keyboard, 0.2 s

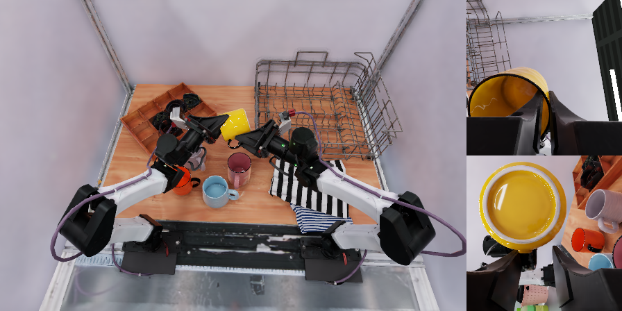R 20 654 458, -81 4 59, 20 96 21, 36. L -31 601 502, 61 -26 74, -20 -96 -17, 8. Camera 928, -1 85 52, 100 1 0

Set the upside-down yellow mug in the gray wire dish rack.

R> a1 r1 s1 x36 L> f1 x8
